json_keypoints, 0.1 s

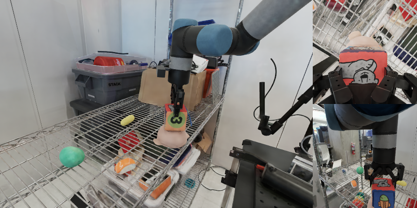R 589 -159 125, 2 2 -100, 59 -81 0, 67. Camera 350 332 358, 51 -78 -36, -83 -56 4
{"arm": {"points": [586.4, -161.2, 245.1, 563.9, -124.3, 125.1, 614.8, -194.3, 125.3]}}

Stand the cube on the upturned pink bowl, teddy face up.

{"arm": {"points": [585.9, -160.3, 238.1, 557.8, -116.0, 118.2, 619.4, -200.6, 118.2]}}
